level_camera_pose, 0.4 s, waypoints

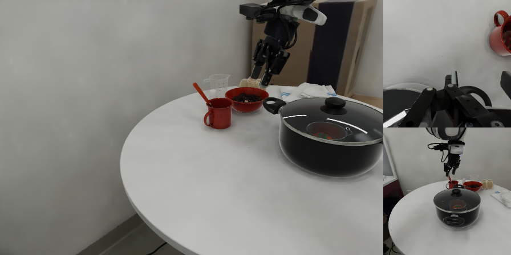R 170 230 657, -33 94 0, -16 -6 98, 55. Camera 418, -3 49 87, 100 7 0
R542558414467594500484494598055

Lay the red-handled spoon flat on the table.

R509562437445583504500496600050
